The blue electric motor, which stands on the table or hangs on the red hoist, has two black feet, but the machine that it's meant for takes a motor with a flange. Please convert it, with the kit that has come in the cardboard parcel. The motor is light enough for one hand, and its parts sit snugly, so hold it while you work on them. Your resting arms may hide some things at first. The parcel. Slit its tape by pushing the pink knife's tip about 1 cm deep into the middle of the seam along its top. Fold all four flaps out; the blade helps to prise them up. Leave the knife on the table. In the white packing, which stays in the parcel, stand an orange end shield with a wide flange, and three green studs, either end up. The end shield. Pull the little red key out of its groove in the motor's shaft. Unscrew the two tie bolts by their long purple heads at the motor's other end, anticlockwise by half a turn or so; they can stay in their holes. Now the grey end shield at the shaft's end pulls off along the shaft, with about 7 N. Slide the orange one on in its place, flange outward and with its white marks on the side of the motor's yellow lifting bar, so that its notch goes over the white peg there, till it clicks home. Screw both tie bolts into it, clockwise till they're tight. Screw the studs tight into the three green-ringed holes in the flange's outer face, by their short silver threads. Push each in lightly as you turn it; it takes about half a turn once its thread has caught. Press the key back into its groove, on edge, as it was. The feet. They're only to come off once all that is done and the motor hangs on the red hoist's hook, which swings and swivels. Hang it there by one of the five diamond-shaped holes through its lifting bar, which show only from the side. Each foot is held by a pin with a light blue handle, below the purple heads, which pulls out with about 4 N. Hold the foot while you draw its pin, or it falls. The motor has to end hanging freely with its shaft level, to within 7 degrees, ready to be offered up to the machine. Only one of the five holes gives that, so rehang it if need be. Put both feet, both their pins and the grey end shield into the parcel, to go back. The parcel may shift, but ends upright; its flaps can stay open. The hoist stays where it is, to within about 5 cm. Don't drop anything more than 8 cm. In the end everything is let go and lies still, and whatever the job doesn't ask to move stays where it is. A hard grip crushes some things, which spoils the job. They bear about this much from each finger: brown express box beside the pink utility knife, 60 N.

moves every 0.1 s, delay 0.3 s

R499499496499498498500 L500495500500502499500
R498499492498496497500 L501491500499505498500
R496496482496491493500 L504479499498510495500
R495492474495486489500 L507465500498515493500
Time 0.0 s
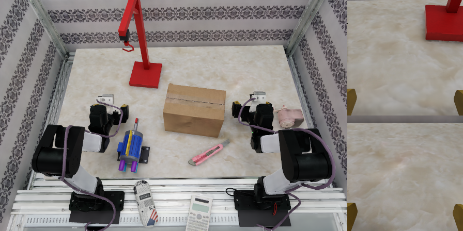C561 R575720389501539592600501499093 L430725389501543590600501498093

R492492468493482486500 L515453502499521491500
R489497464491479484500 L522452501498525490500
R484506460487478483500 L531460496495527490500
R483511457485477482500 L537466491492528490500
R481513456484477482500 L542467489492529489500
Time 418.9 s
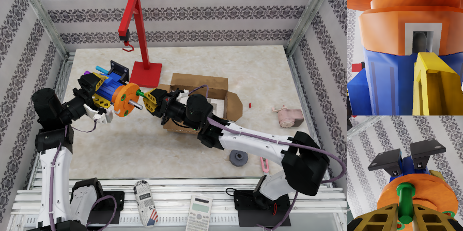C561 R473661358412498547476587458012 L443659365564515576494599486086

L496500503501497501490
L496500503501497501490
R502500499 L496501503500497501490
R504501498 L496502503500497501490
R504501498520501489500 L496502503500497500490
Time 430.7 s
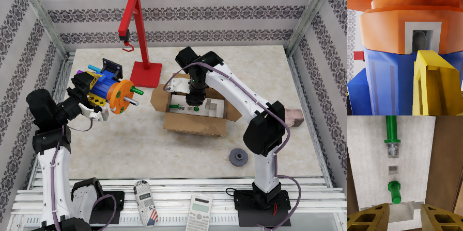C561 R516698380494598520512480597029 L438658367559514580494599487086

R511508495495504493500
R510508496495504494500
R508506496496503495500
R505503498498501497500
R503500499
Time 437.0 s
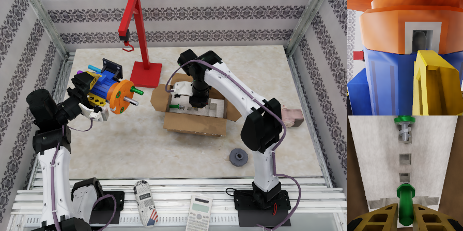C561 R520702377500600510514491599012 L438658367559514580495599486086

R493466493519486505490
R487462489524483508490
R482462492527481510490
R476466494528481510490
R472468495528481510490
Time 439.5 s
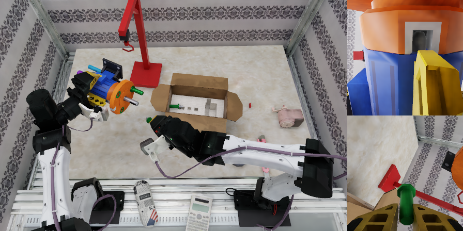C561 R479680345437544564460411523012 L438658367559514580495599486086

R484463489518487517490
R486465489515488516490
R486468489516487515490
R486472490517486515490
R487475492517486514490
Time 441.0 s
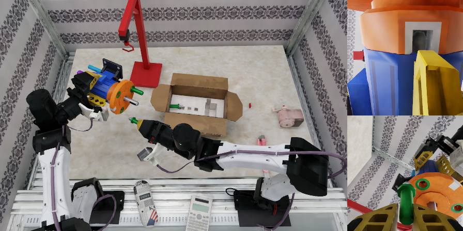C561 R468673341416511553467411468012 L438658367559514580495599486086

R502481498505498509490
R501479499504498509490
R501480499503499508490
R501483499502500507490
R501487499501500505490
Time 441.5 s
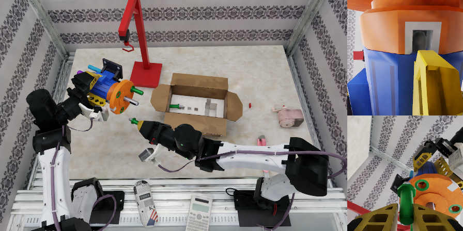C561 R469673341415509552469412464012 L438658367559514580495599486086

R502492500
R502495499
R502497500
R501498500
R501498500
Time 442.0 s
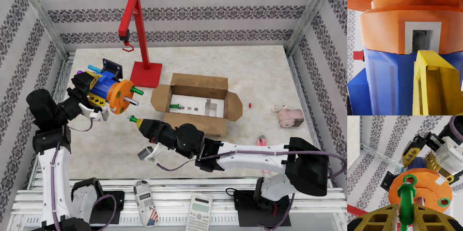C561 R468669340414503551474411461012 L438658367559514580495599486086

hold
hold
hold
hold
hold
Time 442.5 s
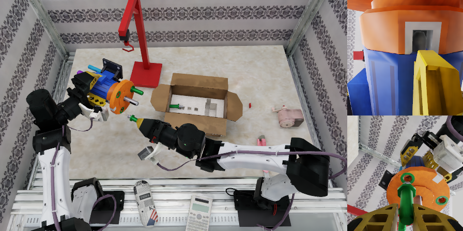C561 R469668340414502551475411461012 L438658367559514580495599486086

R498502502
R496501504
R494500505
R491500507
R488499507
R488499506
R487501505
R486504505
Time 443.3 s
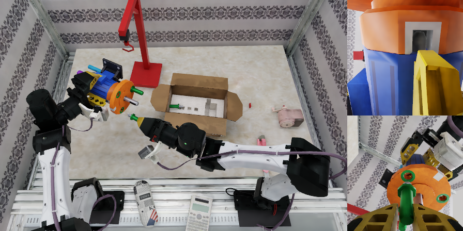C561 R469668341414501551475411461012 L438658367559514580495599486086

R487504505
R489504505
R491503503
R491502503
R491502503
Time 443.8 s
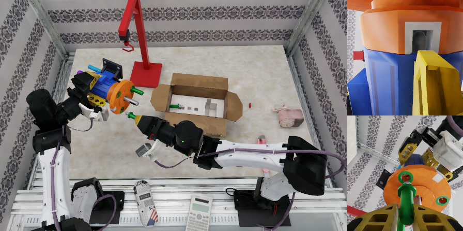C561 R467667342414501551476411461012 L438658367559514580495599486086

R491502503
R493504502
R496504501
R498504501
R499502501
hold
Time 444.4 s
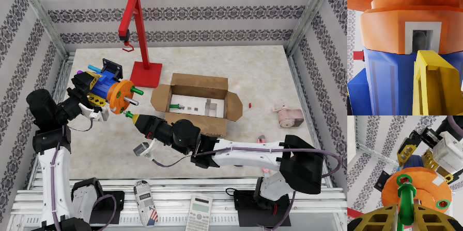C561 R465667343414501551476411461012 L438658367559514580495599486086

hold
hold
hold
hold
hold
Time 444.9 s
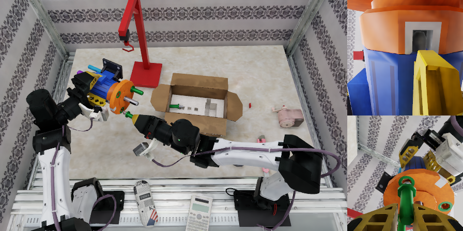C561 R465667343414502551475411462012 L438658367559514580495599486086

hold
hold
R500499500
hold
R500498500
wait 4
L502499499
L505500499500502500490
L508500498500503500490
L510500498500504500490
L509500498500503500490
L508500498500503500490
L508500498500503500490
L508500498
L510500497500504500490
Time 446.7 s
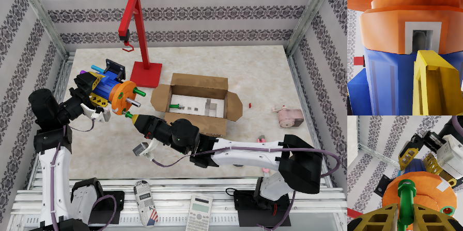C561 R465668343414503551475411462012 L441658366561514578494599487086

L513500496500505500490
R500499498 L512500495500506500490
R500499497 L512500495500506500490
R499498497 L512500494500506499490
R499498497 L512500494500506499490
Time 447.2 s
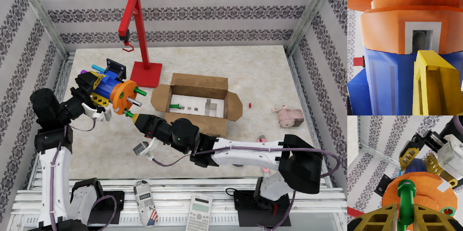C561 R465668344414503552474411462012 L441658367560514578493599487086

R499498497 L512500494500506499490
R499498497 L511500494499506499490
R499498497 L511500494499506499490
R499498497 L511500494499507499490
R499498497483499512490 L511500494499506499490
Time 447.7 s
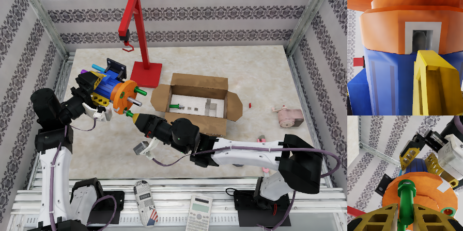C561 R465668344415503552474411462012 L441658367560514579493599487086

R500498497464500523490 L511500494499506499490
R500498497449500532490 L511500494499506499490
R501498497441500537490 L511500494499506499490
R501497497437500539490 L511500494499506499490
R502497497435500541490 L510500494499506499490
R502496497434500542490 L510500494499506499490
R502495496434500542490 L509500494499506499490
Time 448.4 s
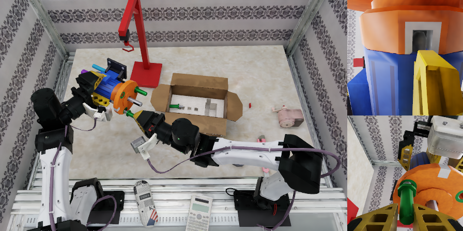C561 R466668345415504552500400507012 L442658367560514579493599488086

R502494496434500542490 L509500494499506499490
R502494496434500543490 L508500494499505499490
R502494496434500543490 L508500495499505499490
R502495496434500543490 L506500495499504498490
R502496497434500542490 L503500496499503498490
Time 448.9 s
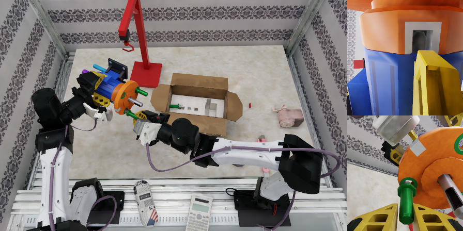C561 R466669345415504553542444572012 L442658367561514578492599488086

R503496498434500542490 L501500497
R503496498434501542490 L501500497
R503496498433501542490 L501501498
R503496498434501541490 L501501498
R504497500434501541490
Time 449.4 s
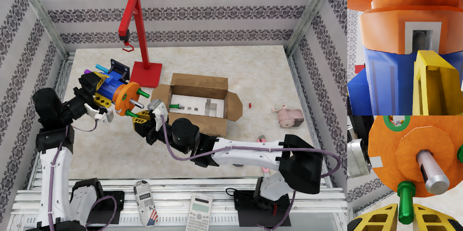C561 R465668344414503551549534580012 L444658366564514576492599488086

R504498500434502540490
R504498500433502540490
R504498500434502540490
R504499500434502540490
R504499500453502529490
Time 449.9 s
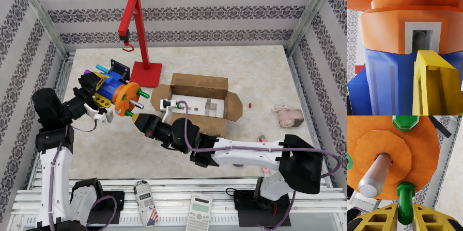C561 R465668343414503550516596523012 L444658366564514575493599488086

R504499500470502519490
R505499501486502510490
R505500501493502505490
R505500501498502502490
R505500500
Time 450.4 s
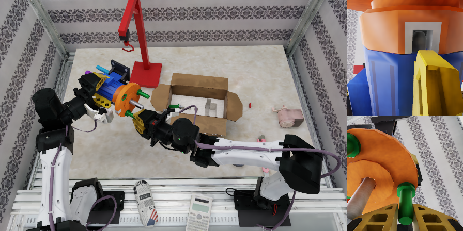C561 R465668343414502550481591462012 L444658365565514575494599487086

R500500500500500500490
hold
hold
hold
hold
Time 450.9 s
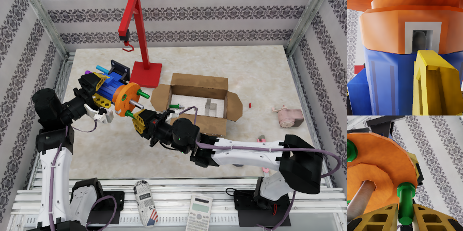C561 R465668343414502550478588458012 L444658365565514575494599487086

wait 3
R503500499
R505500497
R506500497
R506500498501500499514
R506500498501500500509
R505501498501501500507
R506498498 L497501504500498502490
R506498499 L494502506500495503490
